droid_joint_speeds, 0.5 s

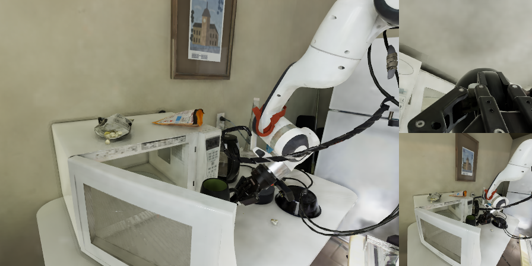R joints 19 13 -32 -148 104 139 -151, 470 -25 98, 51 46 -73, -68 74 0, 19. Camera 197 552 534, 57 -76 -29, -79 -61 5

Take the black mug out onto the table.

[-0.36, 0.36, -0.12, 0.19, -0.32, -0.40, -0.17, 1.00]
